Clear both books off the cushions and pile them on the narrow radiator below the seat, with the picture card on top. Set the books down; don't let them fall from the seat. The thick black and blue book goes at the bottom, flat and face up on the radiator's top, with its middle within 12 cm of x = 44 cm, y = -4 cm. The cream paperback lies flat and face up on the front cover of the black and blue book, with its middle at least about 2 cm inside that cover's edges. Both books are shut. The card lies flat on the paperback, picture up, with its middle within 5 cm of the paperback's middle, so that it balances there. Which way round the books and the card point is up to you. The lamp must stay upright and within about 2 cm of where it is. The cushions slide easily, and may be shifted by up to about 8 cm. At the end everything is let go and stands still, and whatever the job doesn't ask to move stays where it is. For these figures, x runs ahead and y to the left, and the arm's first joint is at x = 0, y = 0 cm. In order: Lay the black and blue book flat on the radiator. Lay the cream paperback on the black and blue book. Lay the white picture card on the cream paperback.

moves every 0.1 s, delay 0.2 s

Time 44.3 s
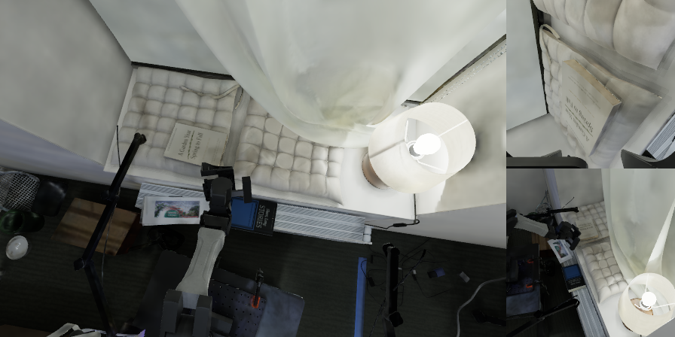C576 R458728308487562577505578438072

R501497513500501497500
R502501506
R501498506
R501494506
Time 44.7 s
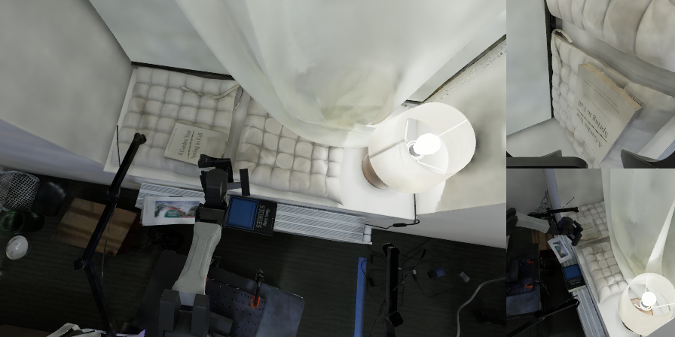C576 R458726312490562578506579439072

R501494506
R500495505
R500497503
hold
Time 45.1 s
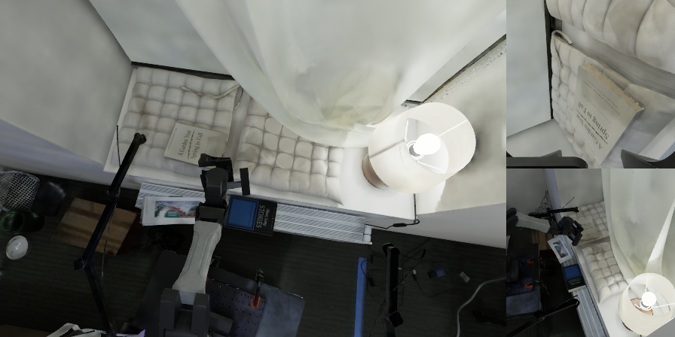C576 R459725313491561579506579439072

hold
hold
hold
hold
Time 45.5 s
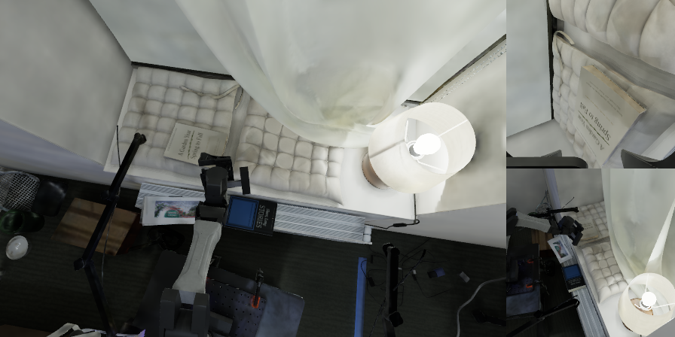C576 R459725313491561579507579439072

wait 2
R498502515
R496503530
R496503526
R496507527
R497509531
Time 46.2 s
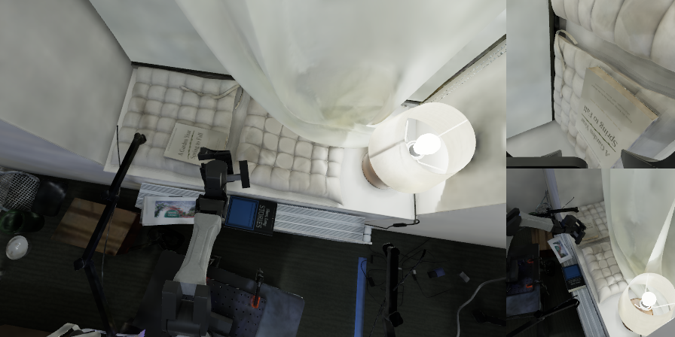C576 R457726320490561579508579439072

R499508527
R498515519
R499519516
R500521512
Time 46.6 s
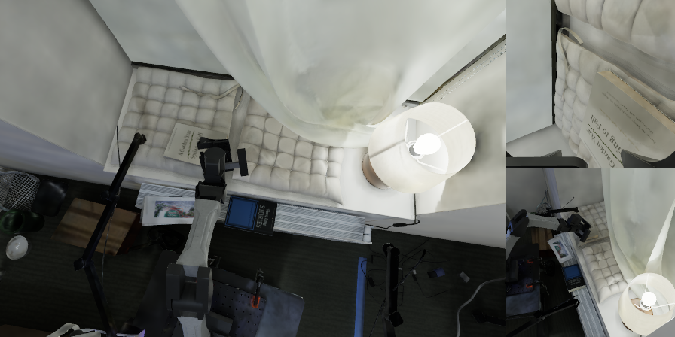C576 R456729329490561579509579440072

R500521506
R501526498497502501500
R502533491494502500500
R503547485489502499500
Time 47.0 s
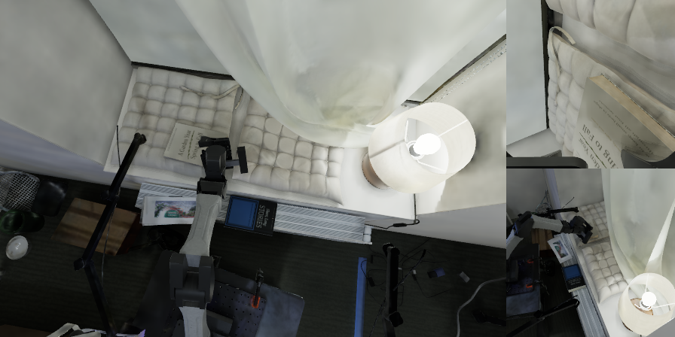C576 R456735332491562578509579439072

R503547485489503500500
R503548478489502500500
R503550470487502500500
R504549460487502500500
R505546450487501500500
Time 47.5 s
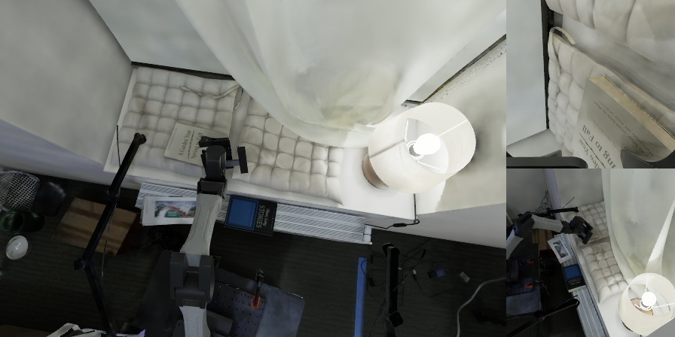C576 R456736331491561579509579440072

R506545444486501500500
R507543442486501500500
R507541442487501500500
R509540442487501500500
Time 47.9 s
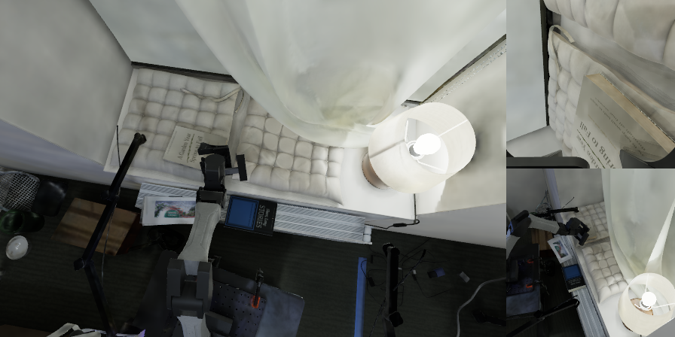C576 R456736323491560579509580440071

R510539448487501500500
R511538453488500500500
R510526466491501500500
R509514477494501501500
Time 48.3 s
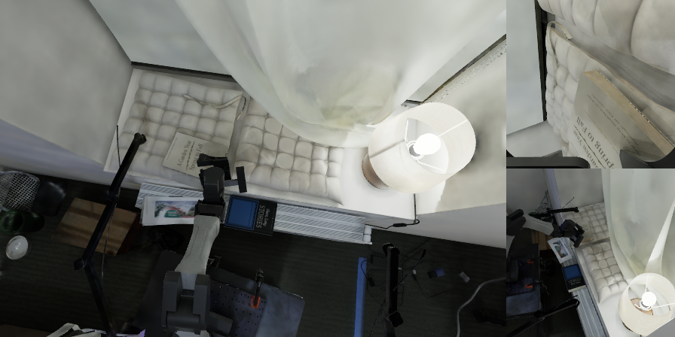C576 R456736314491561579508579440071

R508502485497501501500
R508490491500501501500
R515480485505500502500
R523471479510499503500
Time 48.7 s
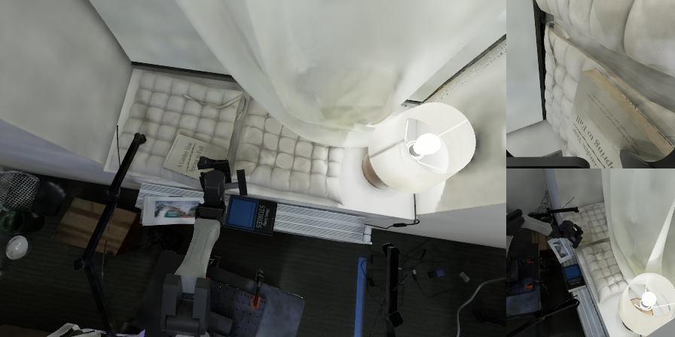C576 R456736313491561578508579439071

R530470471515498504500
R532472468518496505500
R526487463517494505500
R520500460514492506500
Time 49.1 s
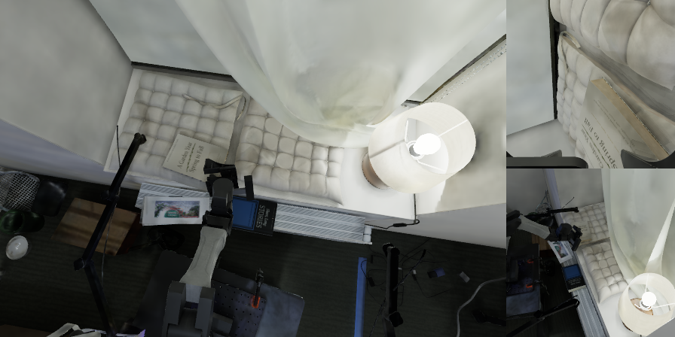C576 R465729309490548587506588452072

R513511459511491505500
R508516462510491505500
R504526462509491505500
R502539460506492506500
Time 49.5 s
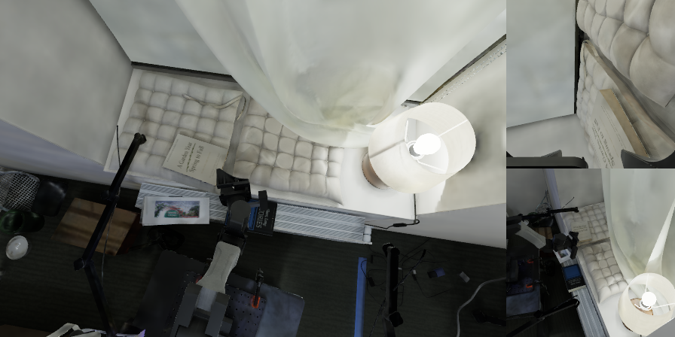C576 R473727301485529595506596472072

R500544458503492507500
R499540460503493507500
R496532467503494506500
R494527473502495506500
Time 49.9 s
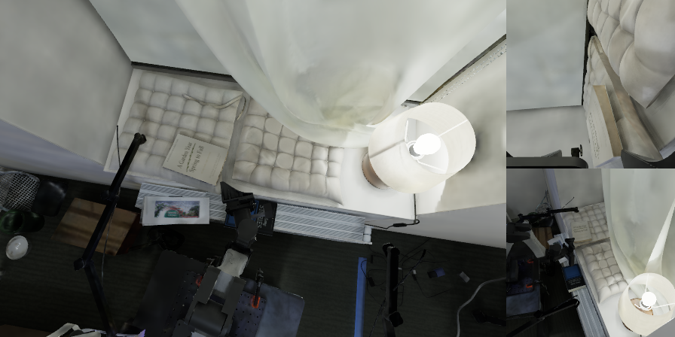C576 R475737292479516596507599485072

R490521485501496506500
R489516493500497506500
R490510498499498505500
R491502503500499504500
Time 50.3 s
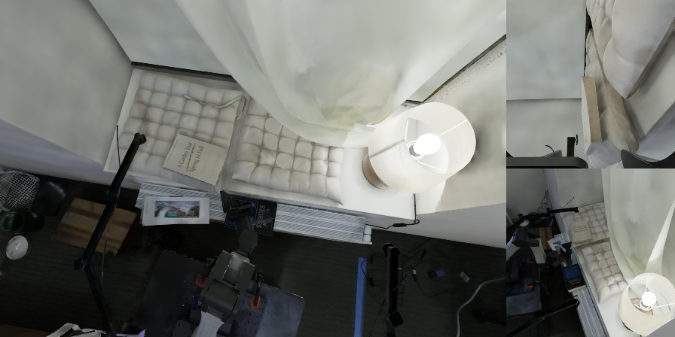C576 R473745288475512596505599489072

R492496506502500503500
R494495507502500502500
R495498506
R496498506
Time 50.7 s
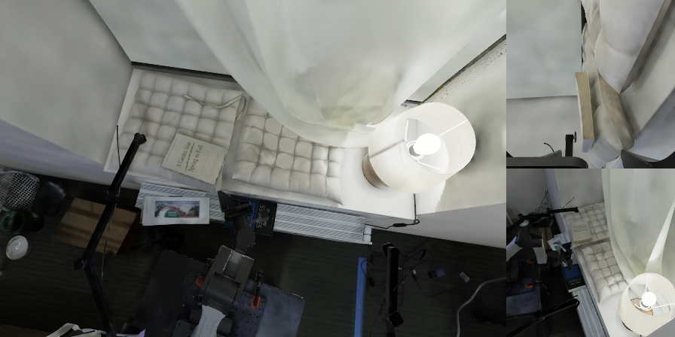C576 R470746290473511596504599490072

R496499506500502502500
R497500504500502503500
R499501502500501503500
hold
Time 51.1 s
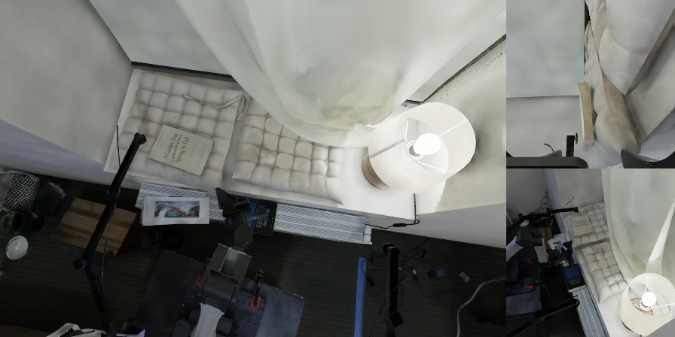C576 R468746293474510596504600491072

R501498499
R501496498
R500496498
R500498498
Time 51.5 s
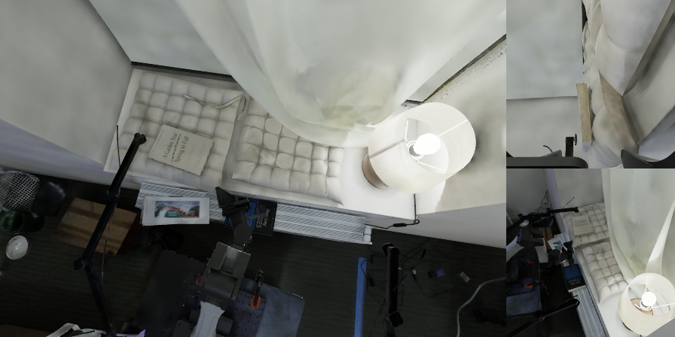C576 R468746293474510596503600491072

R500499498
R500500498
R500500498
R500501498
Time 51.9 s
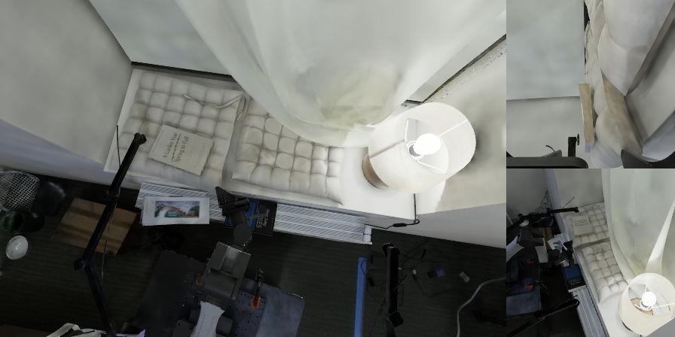C576 R468745293474509596502600491072

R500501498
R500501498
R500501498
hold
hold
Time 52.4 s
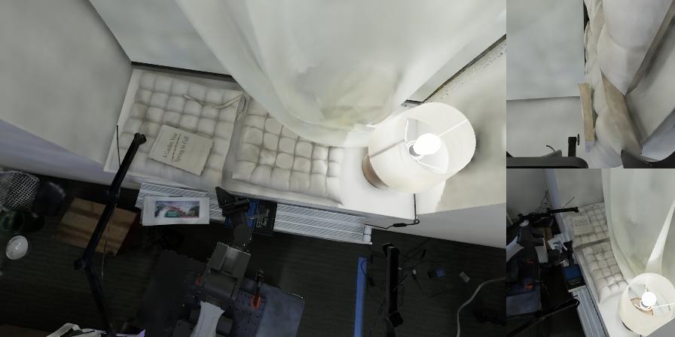C576 R468746293474509596501600491072

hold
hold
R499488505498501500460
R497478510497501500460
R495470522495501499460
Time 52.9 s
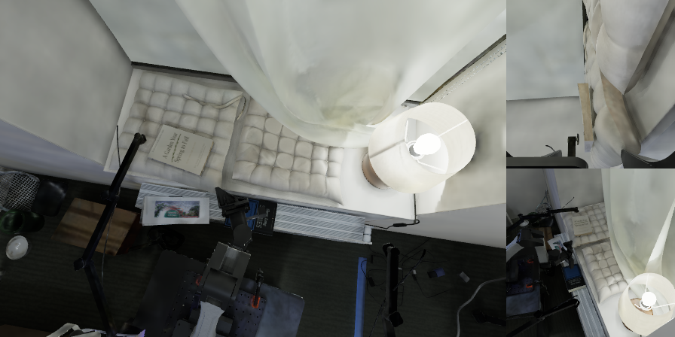C576 R468747293474511596501599489059

R492464534496501498463
R492467545496501496484
R495468551496502494500
R498470539500502494500
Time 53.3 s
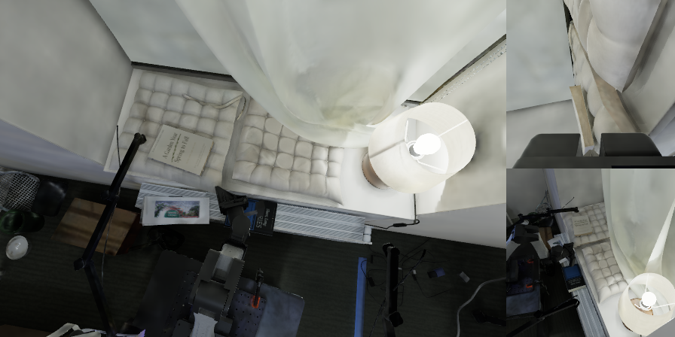C576 R466745299474525593497596473000

R499469539500503493500
R497473542496504494500
R495471549494504493500
R493466552495504492500
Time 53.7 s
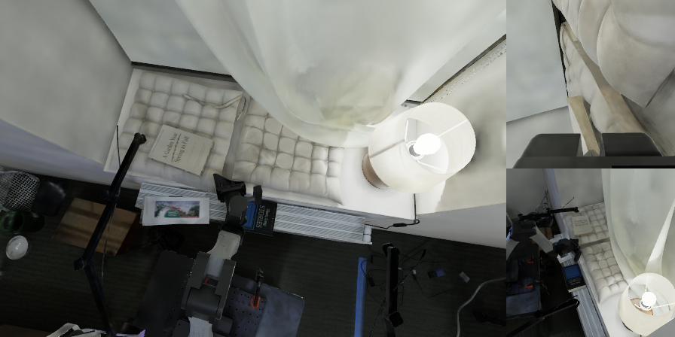C576 R465744309477538590498592460000

R494467550494505492500
R495473548493505492500
R495482544492506492500
R494491541490506493500
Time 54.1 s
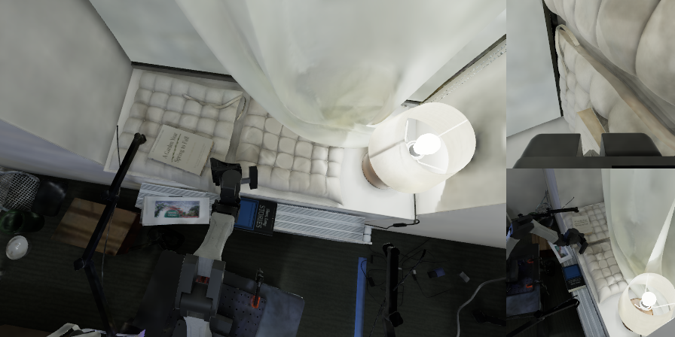C576 R462736324482550585501586449000

R493499536489506493500
R492498535490506493500
R493500533493506494500
R494502531495505495500
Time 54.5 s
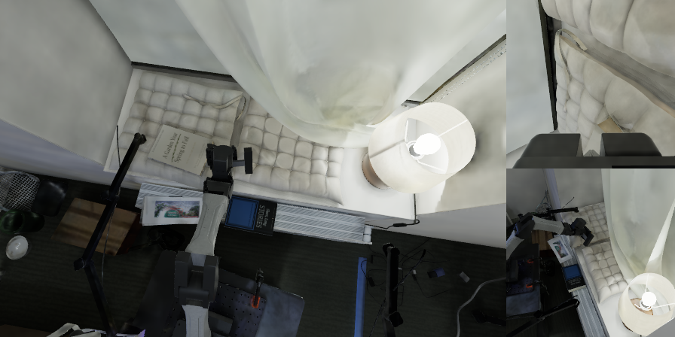C576 R459735334490564576503577436000

R497509526498504497500
R498513521499503498500
R498515515
R497510510
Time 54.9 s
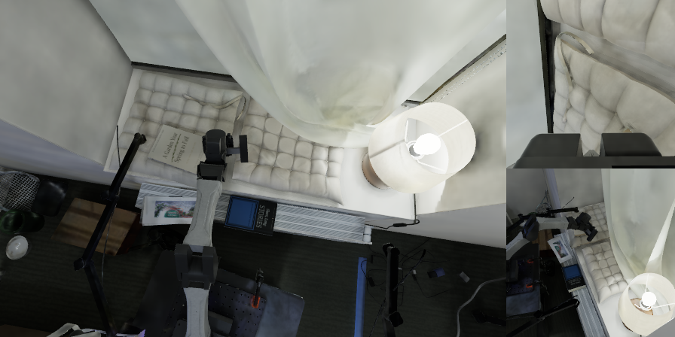C576 R459736343496567574503574433000

R495507507
R494505505
R494507504
R494509504
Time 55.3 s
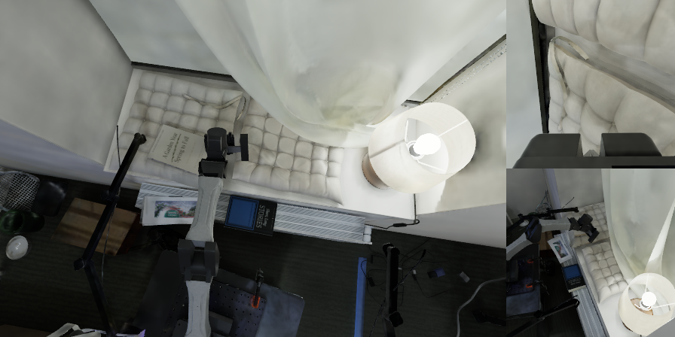C576 R459739344497568573503573432000

R494511504
R493513503
R493513502
R493512501
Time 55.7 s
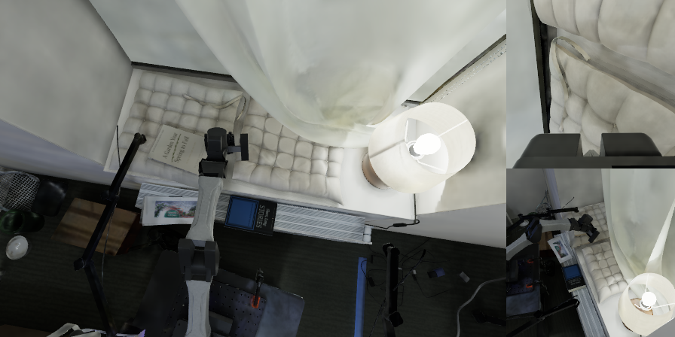C576 R459740345498567574503574433000

R493510501
R494508502
R494508501
R494508501
